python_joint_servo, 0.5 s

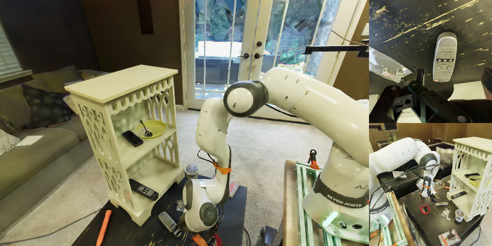R joints -6 69 21 -107 -130 140 147, 518 150 103, 47 -19 -86, 37 93 0, 75. Camera 250 559 968, 40 -76 -52, -90 -44 -4
arm.servo_j([-0.104, 1.211, 0.364, -1.864, -2.266, 2.451, 2.564])
arm.gripper.move(0.075)

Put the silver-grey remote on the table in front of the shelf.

arm.servo_j([-0.103, 1.216, 0.363, -1.858, -2.265, 2.451, 2.564])
